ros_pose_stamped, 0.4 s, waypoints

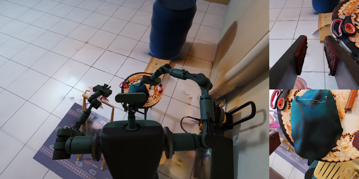R 529 -122 179, 19 28 -94, -3 -95 -30, 86. L 567 230 107, 74 -36 -57, -45 -89 -2, 19. Camera -110 -21 1241, 49 0 -87, -3 -100 -2
right_pose: {position: {x: 0.5294, y: -0.1223, z: 0.1789}, orientation: {x: -0.984, y: 0.030, z: -0.094, w: 0.147}}
right_gripper: {position: 0.0860}
left_pose: {position: {x: 0.5668, y: 0.2305, z: 0.1068}, orientation: {x: 0.860, y: -0.212, z: 0.454, w: 0.099}}
left_gripper: {position: 0.0194}

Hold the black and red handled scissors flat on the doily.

right_pose: {position: {x: 0.5259, y: -0.1182, z: 0.1789}, orientation: {x: -0.983, y: 0.063, z: -0.080, w: 0.151}}
left_pose: {position: {x: 0.5834, y: 0.2139, z: 0.1055}, orientation: {x: 0.860, y: -0.235, z: 0.441, w: 0.105}}
left_gripper: {position: 0.0185}
